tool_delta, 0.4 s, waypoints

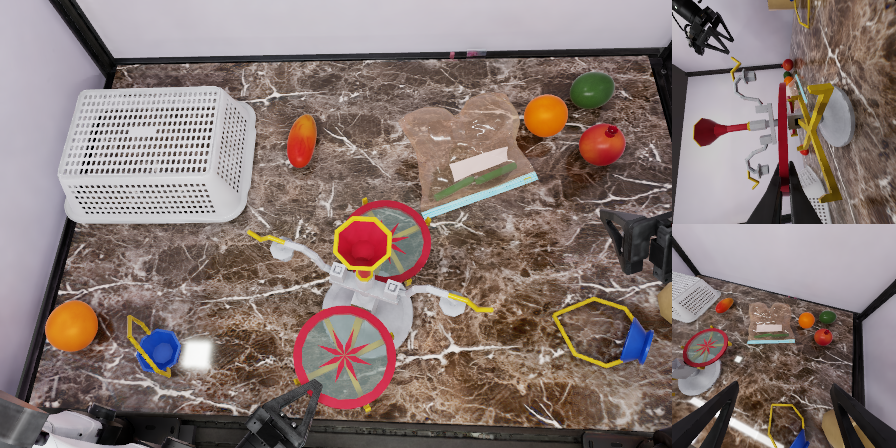R 316 557 261, -24 58 78, 96 0 29, 95. L -82 713 81, 63 12 77, -11 99 -6, 7. Camera 850, -7 91 41, 100 7 0

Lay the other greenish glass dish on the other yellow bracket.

R500500500500500500501 L500524503500499497493
